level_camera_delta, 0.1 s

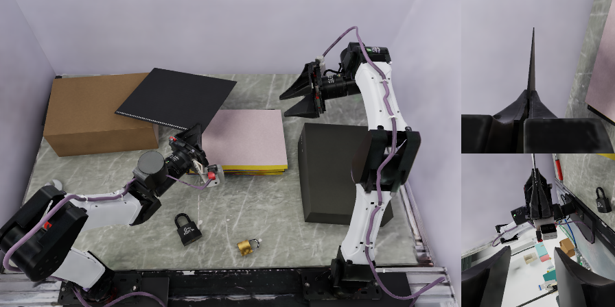R 155 680 566, -94 33 3, 31 92 -24, 48. L -63 747 531, 65 -4 76, 22 97 -14, 2. Camera 971, 2 85 52, 100 -2 0

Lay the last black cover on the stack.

R500498499499500501501 L520469458506523489498
